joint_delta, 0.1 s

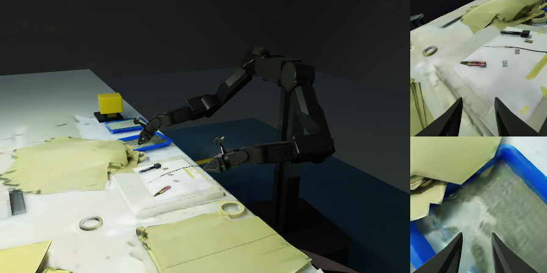R joints -43 17 30 -46 -36 -33 43, 633 -351 46, 54 -29 -79, -44 -90 3, 36. L joints 10 -46 -12 87 33 -30 -18, 485 314 149, 77 -48 -42, -60 -78 -20, 40. Camera 1006 1677 819, -33 -88 -34, -94 35 0

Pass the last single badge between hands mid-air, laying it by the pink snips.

R491494495500499504488501 L500500500500500500500501
